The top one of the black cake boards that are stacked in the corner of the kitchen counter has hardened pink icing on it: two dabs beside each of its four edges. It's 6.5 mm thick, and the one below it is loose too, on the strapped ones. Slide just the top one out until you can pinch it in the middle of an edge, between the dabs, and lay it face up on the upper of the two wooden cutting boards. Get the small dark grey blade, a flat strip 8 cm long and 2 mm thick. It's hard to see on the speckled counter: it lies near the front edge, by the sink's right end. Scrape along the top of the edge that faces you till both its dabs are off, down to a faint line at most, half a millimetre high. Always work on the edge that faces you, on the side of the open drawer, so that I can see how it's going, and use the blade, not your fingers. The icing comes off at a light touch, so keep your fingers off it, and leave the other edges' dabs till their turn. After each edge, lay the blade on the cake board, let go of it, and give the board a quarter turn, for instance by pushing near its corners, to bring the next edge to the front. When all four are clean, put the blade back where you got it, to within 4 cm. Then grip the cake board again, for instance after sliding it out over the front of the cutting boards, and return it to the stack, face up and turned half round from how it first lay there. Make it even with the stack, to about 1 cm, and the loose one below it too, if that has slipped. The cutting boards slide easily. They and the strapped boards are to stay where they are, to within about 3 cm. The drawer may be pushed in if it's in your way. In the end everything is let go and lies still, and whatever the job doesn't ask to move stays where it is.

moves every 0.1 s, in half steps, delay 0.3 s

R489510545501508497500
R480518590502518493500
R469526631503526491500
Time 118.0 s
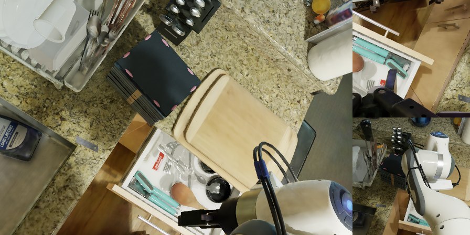C566 R578672227478596484403480509088e561599125

R462528654501528489500
R461528665501530489500
R463526671501530491500
R465524672501532491500
R467522671501532491500
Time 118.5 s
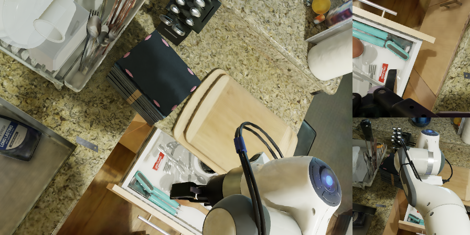C566 R573677245483598489403485521088e561598136

R467522669501532491500
R465522672501532491500
R463524673502532493500
R463524673501532491500
R466526674503532491500
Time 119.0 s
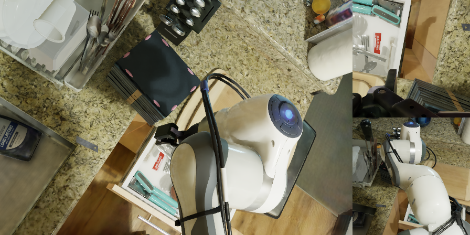C566 R567682270487599494407491536088e560598157

R467526676503532491500
R468526675503532489500
R471526677502532487500
R477524662502530487500
R480522646500526487500
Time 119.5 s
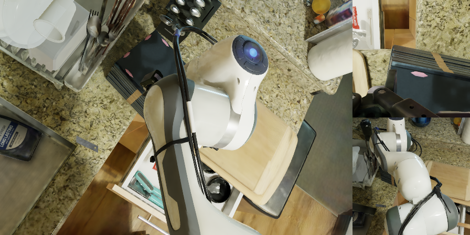C566 R560687298491600498416493553088e559606180

R487516613498522488500
R494508590499516490500
R501500558497512490500
R506494534498506492500
R509492516498504492500
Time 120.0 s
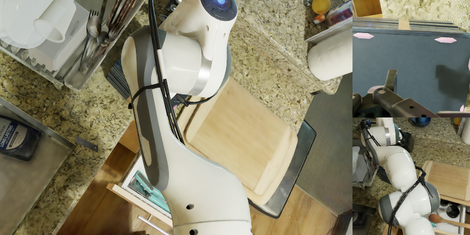C566 R554693324496600502425495566088e556621201

R511490507496504495500
R509490501496504495500
R509492501496502495500
R507494502
R503498503
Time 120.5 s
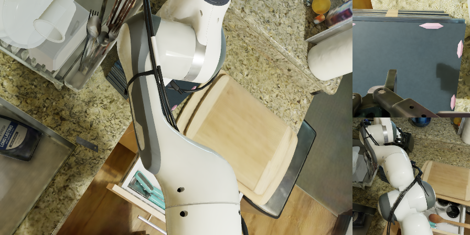C566 R554693328497600502427497568088e555627207

hold
hold
hold
hold
hold
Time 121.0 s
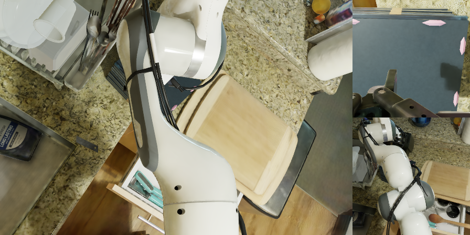C566 R554693329499600501427499568088e555628208

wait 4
R495508497496488493500
R491516497493476485500
R485524498492464480500
R480532502489456478500
R478534505489454478500
R483534507489452478500
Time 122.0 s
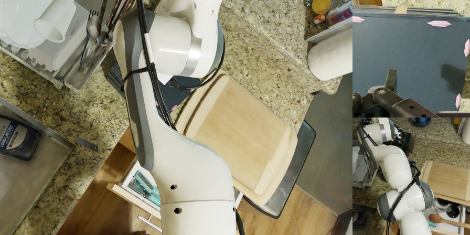C566 R555693328504600499424503565088e554629209

R486534509489452478500
R487532506488452476500
R487530506488452476500
R485530507488452476500
R487530506489456478500
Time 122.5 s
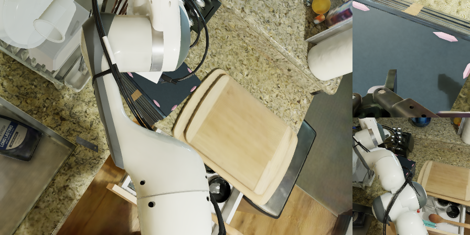C566 R550700327521598495410521539088e548634211

R491530505490460480500
R495524506492472488500
R500522506494480494500
R504522505497488499500
R504520507500492500500
